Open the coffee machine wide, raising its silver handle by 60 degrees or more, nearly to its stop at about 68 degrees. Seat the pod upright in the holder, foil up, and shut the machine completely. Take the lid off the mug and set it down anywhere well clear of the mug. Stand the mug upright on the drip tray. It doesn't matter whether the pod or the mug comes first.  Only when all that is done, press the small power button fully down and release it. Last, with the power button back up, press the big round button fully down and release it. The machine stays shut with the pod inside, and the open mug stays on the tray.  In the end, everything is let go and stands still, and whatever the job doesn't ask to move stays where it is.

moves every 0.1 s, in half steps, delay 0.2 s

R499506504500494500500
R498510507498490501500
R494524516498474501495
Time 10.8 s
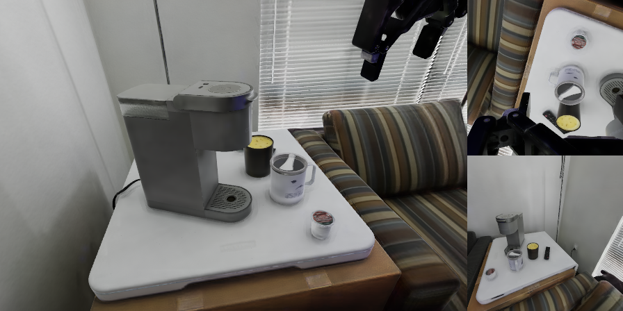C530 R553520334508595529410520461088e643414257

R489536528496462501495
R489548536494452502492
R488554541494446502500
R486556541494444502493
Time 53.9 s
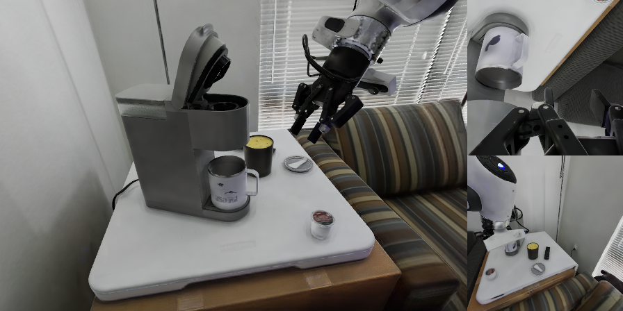C530 R533557357448578466552497415047e623427311

R544562480502486506500
R546566479502486506507
R549568480502484506507
R552574479504484505506
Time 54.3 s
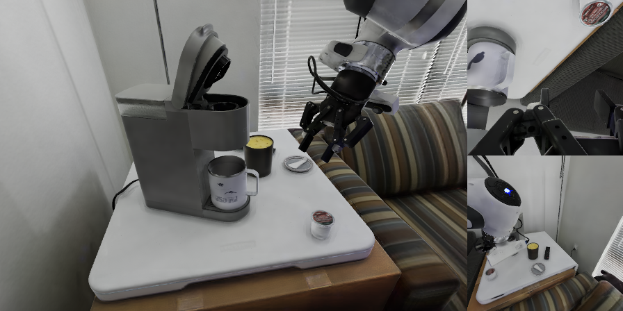C530 R539567355449577461558497419053e623431317

R547564483503486503500
R543558484503488503506
R536550486505488503506
R532544489505490503500
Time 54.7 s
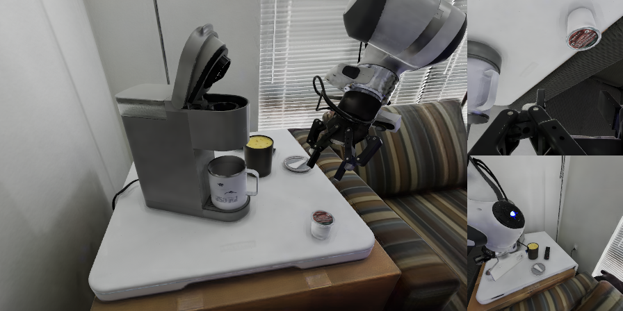C530 R544576352451575457563497423061e623435322

R527538493505490503500
R526532495505492503500
R520526497505494503500
R516520500505496503500
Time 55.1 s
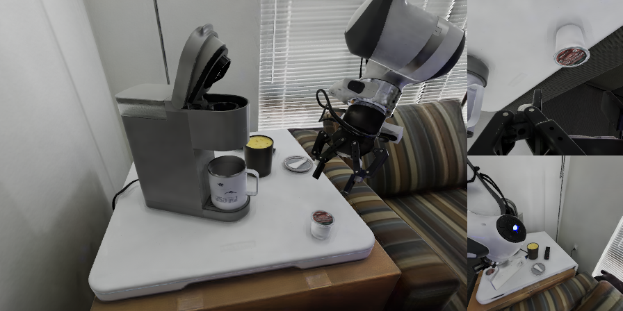C530 R548582350452575454567497425066e623438325

R515518500507496502500
R515518500507494502500
R516520498507494504500
R518520497505494505500
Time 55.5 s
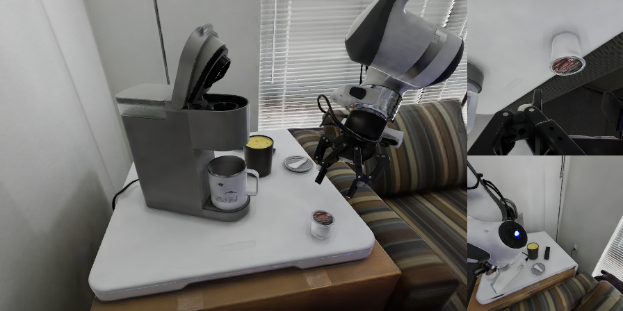C530 R549584350453575454568497427066e623439327

R514516498505496503500
R513512501505498503500
R509506502505498503500
R508504500505498503500
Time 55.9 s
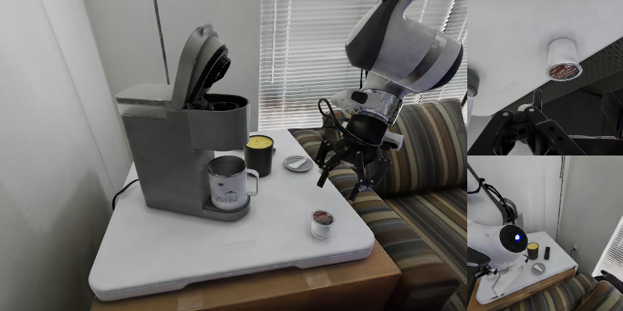C530 R550586350453575453569497428066e623440327

R508504500505498503500
R508504500505498503500
R508502498
R507502496
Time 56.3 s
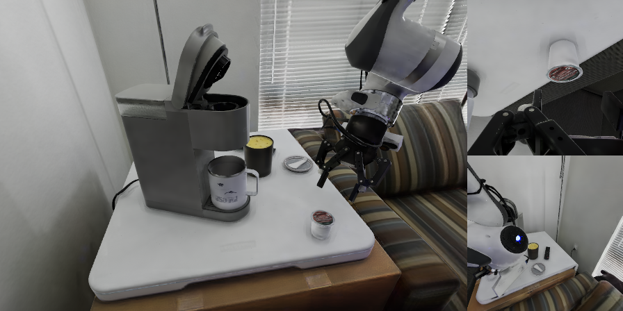C530 R551586350453575453569498428066e623441328

R502500493
R500498494
R498496494
R497496497
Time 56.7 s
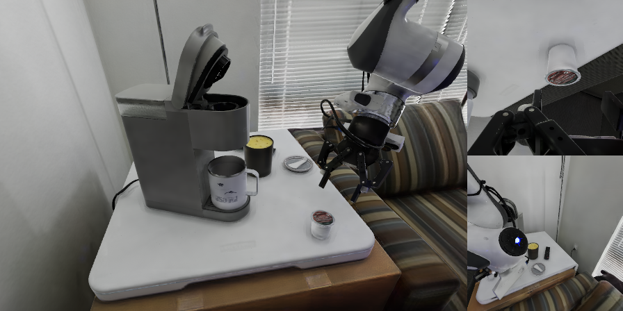C530 R552587350453575454570500428066e624441328

hold
hold
hold
hold
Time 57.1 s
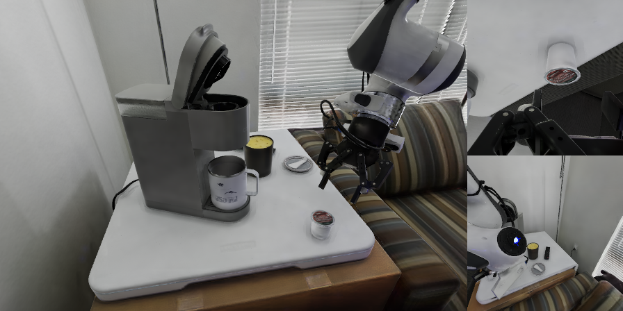C530 R551587350453575454569500428066e624441328

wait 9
R496508501
R492514502
R484528494
R474544488
R470552481
R468556480
R469554484
R468552488
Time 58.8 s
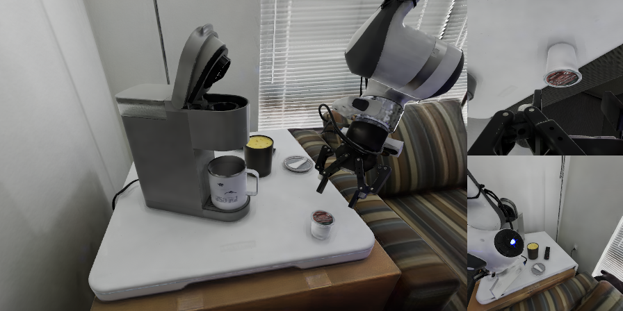C530 R549590347453576454569499428066e623443329

R469546494e494546533
R470544496e496544532
R475536499
R480530503
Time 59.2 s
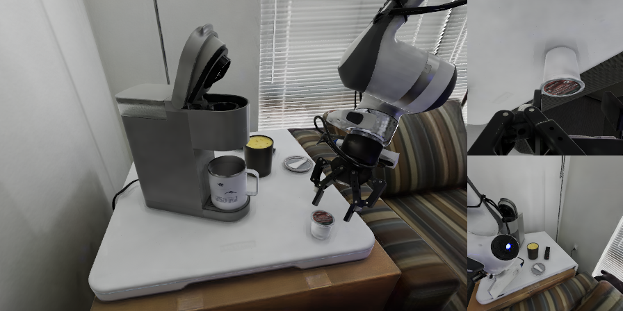C530 R546595344454576454569499428066e621446332

R486524508
R489518511
R491516511
R490516509
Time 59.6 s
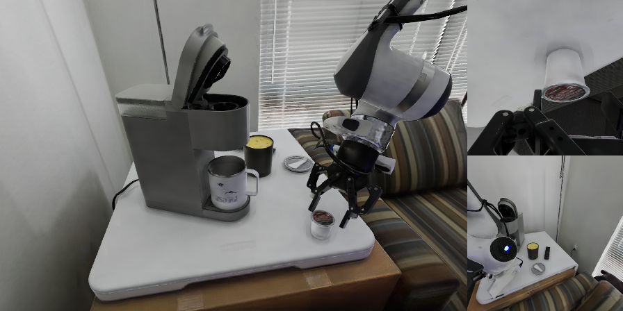C530 R545597343453576454569499428066e621448333

R490516509501498502460
R491514507501498502460
R495512505501498502460
R499508502501498502460
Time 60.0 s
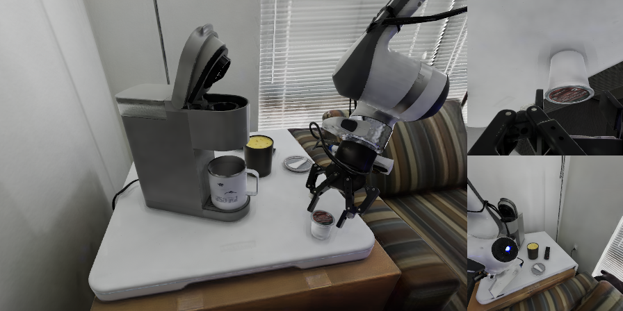C530 R544598344453576454569499428053e621449334

R501506502500498500460
R502506499500498500460
R502506499500500500460
R502506499
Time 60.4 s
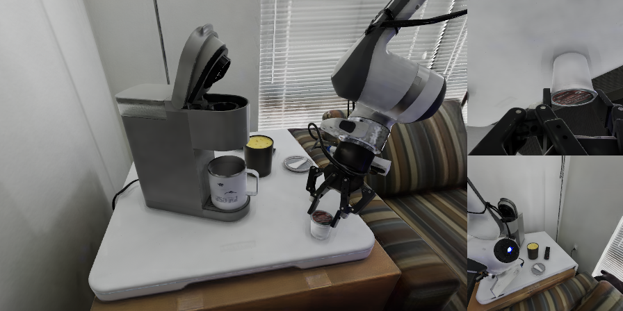C530 R543598344453575454569500428049e621450334

R502506499
R502506499
R502506499
R504498501
R505492503
R510472508
R516452512
R518440514
R522428511e528446467
R518436499e523452471
R518450489
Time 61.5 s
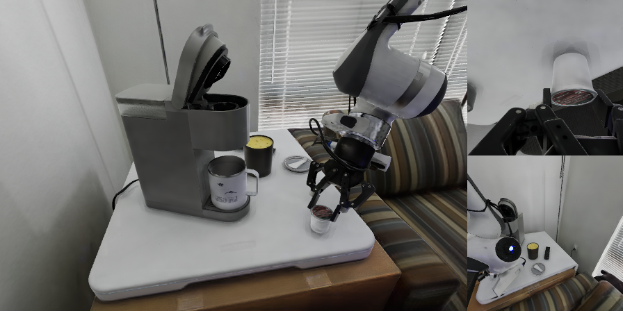C530 R544595348451575456569502428049e623448334

R517464481495498495490
R515474477495498495490
R513476478495500495490
R510478483496500495490
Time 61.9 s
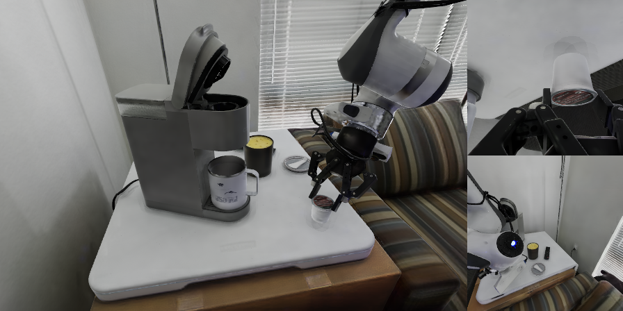C530 R545592349451575456570502428049e625446333

R508482490
R505488496
R502496499
hold
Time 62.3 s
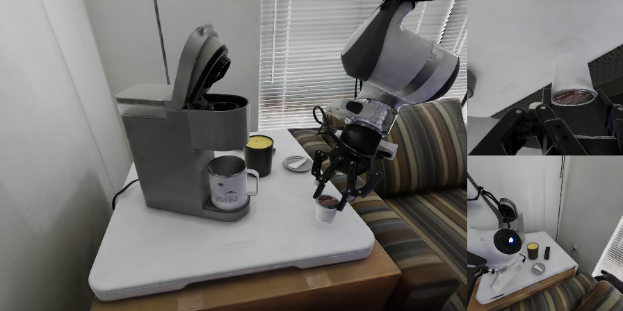C530 R546589347453575454569500428049e625443331

R498506501
R498506501
R497506503
R497506503
R497506503
R499506504
R499506504
R499506504
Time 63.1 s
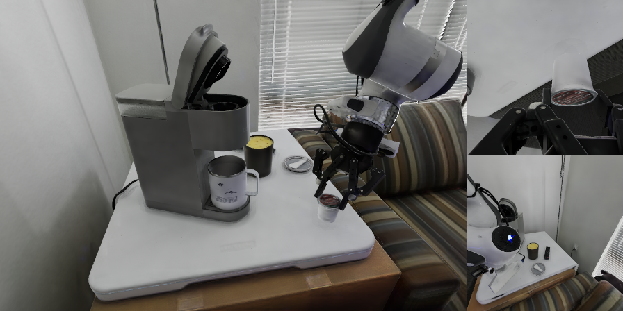C530 R547588346453576454570500428049e625442330

R497504505
R497504505
R497502503
R497502503
hold
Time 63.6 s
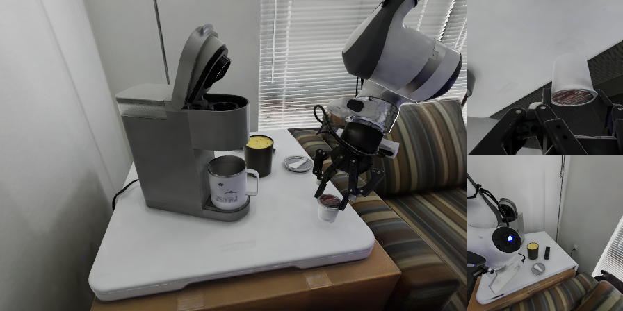C530 R547589346453576454570500428049e625443330

hold
hold
hold
hold
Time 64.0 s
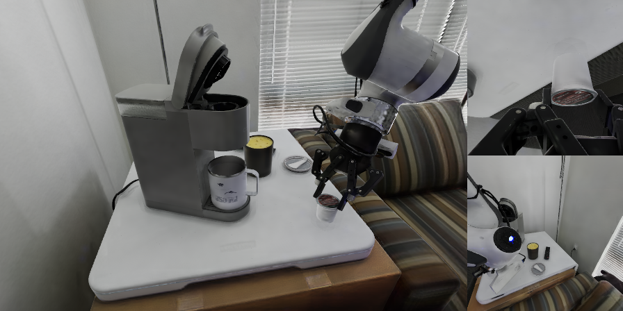C530 R546589347453576454569500428049e625442330

R495486504500504500490
R489472505501510502490
R472432512499522502490
R455394519499534504490
R444360524499544504490
R446342523501548504490
R453338519501550502490
